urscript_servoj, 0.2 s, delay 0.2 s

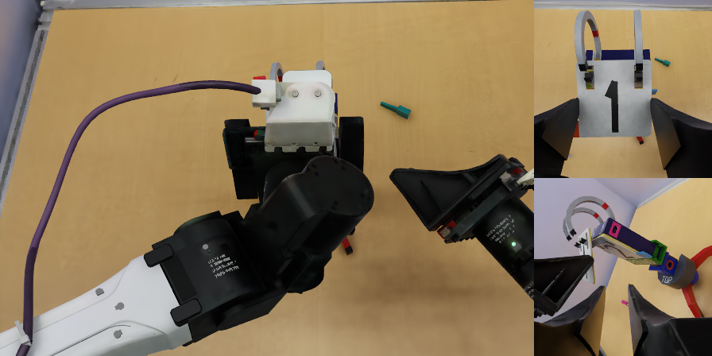R joints 28 60 28 34 -9 56, 295 -80 248, 79 61 1, 36 -45 -82, 25. L joints -59 85 77 -23 -55 -27, 318 40 275, 95 1 -31, 2 -100 1, 75. Camera 2 -2 854, 43 12 -90, 6 -99 -10
servoj([0.4972, 1.0557, 0.4902, 0.5971, -0.1510, 0.9743]) # right
rq_move(179) # right
servoj([-1.0233, 1.4910, 1.3385, -0.4072, -0.9548, -0.4756]) # left
rq_move(28) # left

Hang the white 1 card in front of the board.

rq_move(180) # right
servoj([-1.0770, 1.4552, 0.9940, 0.3979, -1.0810, -0.0879]) # left
rq_move(68) # left
